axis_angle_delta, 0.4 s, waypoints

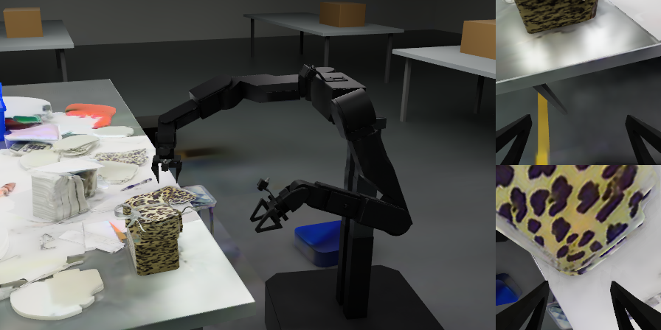R 695 -183 36, 2 -1 -100, 100 -8 2, 64. L 427 266 52, 82 7 -56, 0 -99 -12, 99. Base. Camera 677 1778 803, -14 -93 -34, -99 15 0

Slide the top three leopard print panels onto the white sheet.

right position: -0.2 0.3 -0.3; rotation: 0.23 0.88 0.43 0.3; gripper: 6.5
left position: 0.0 0.0 0.0
base: 0.0 0.0 0.0
